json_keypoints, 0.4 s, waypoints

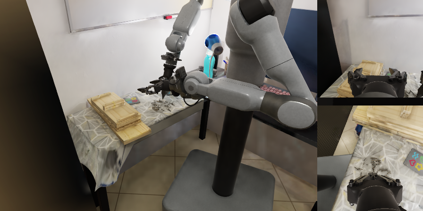R 405 8 55, 4 34 -94, 99 -10 1, 1. L 410 200 211, 94 -18 -29, -17 -98 3, 89. Camera -87 1044 682, 39 -77 -51, -89 -45 0
{"right": {"points": [399.8, -32.8, 167.5, 394.7, 9.2, 54.7, 415.5, 7.1, 54.9]}, "left": {"points": [296.5, 221.0, 245.3, 400.0, 146.1, 212.4, 419.0, 253.8, 209.2]}}

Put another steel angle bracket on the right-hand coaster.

{"right": {"points": [436.2, -120.2, 177.1, 424.7, -107.1, 57.9, 443.7, -100.9, 58.5]}}
